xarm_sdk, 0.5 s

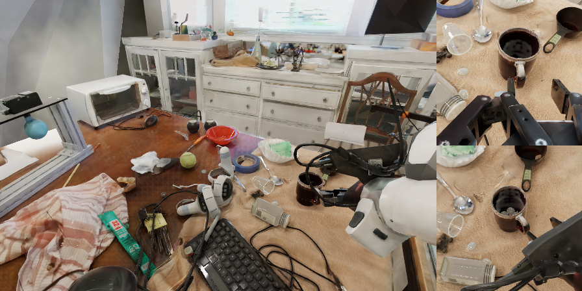R 337 35 129, 41 -67 -62, -81 -58 8, 46. Camera 377 526 514, 45 -73 -52, -85 -52 -1
arm.set_servo_cartesian([336.8, 35.4, 128.8, 172.3, -51.6, -48.6])
arm.set_gripper_position(446)

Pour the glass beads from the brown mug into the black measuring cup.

arm.set_servo_cartesian([325.2, 35.9, 116.7, 176.3, -59.5, -49.0])
arm.set_gripper_position(441)
